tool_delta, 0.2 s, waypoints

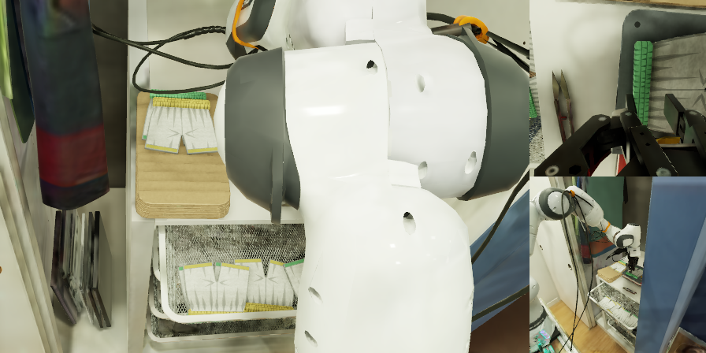R 199 789 672, -1 100 1, -18 -1 98, 33. Camera 885, 17 81 57, 98 -20 0

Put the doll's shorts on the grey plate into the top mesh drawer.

R499494499501499500499
